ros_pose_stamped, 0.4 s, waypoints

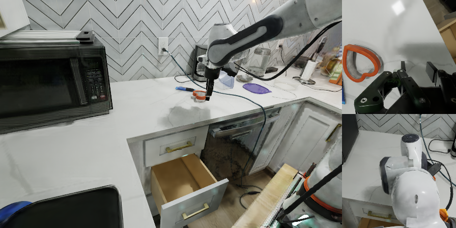R 573 -69 92, 6 -10 -99, -66 74 -11, 44. Camera 87 610 477, 63 -56 -54, -63 -78 6
pose: {position: {x: 0.5727, y: -0.0688, z: 0.0922}, orientation: {x: -0.353, y: 0.934, z: -0.055, w: 0.011}}
gripper: {position: 0.0437}

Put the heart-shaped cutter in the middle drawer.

pose: {position: {x: 0.7033, y: -0.1916, z: 0.0875}, orientation: {x: -0.286, y: 0.958, z: -0.002, w: -0.002}}
gripper: {position: 0.0438}
